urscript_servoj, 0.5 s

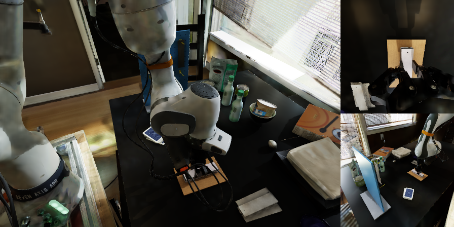R joints -7 26 -5 -146 15 172 -15, 415 -118 37, 0 0 -100, 19 98 0, 30. Camera 160 -400 626, 37 66 -65, 86 -51 -2
servoj([-0.1306, 0.4463, -0.0924, -2.5553, 0.2659, 2.9976, -0.2622])
rq_move(167)

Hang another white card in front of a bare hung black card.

servoj([-0.1124, 0.4481, -0.1101, -2.5531, 0.2663, 2.9961, -0.2544])
rq_move(179)
